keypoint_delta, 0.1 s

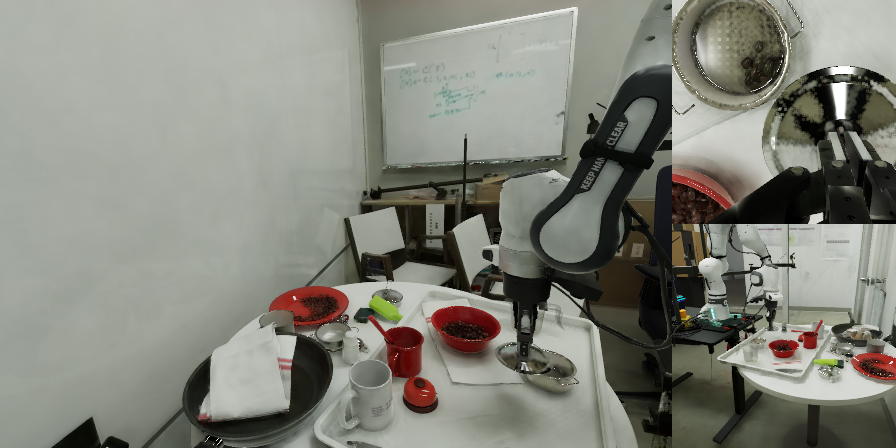R 334 413 549, 3 100 -1, -47 0 -88, 3. Camera 527, -2 24 97, 100 7 0

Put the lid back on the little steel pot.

R554492520485501502500500506
